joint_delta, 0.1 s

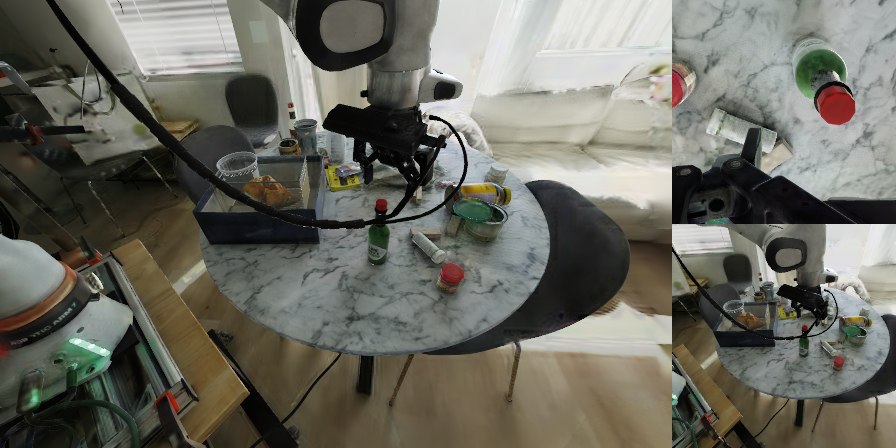R joints -8 18 -24 -108 11 127 -40, 543 -314 201, 3 0 -100, -3 100 0, 84. Camera 185 -529 494, 51 53 -68, 68 -73 -5

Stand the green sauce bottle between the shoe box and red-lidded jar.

R509472492499472459527500
